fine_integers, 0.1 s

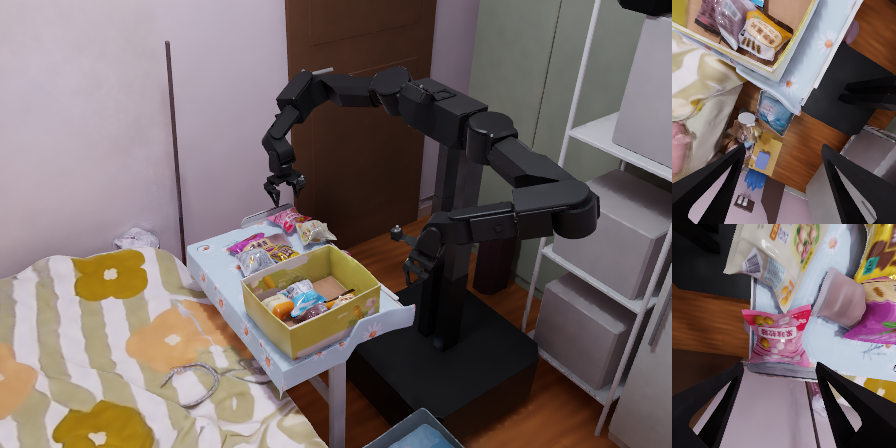R 342 -345 107, -1 10 -100, 99 15 0, 84. L 313 297 197, 12 -23 -97, -88 -47 0, 86. Camera 1211 1250 1241, -46 -68 -56, -83 56 0
34162,-34487,10668,-20045,-23230,-1045,8406,31279,29674,19679,25628,-15361,3318,8613

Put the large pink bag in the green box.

33946,-34722,8196,-20055,-23068,-1072,8488,31261,29668,19672,25625,-15359,3307,8790
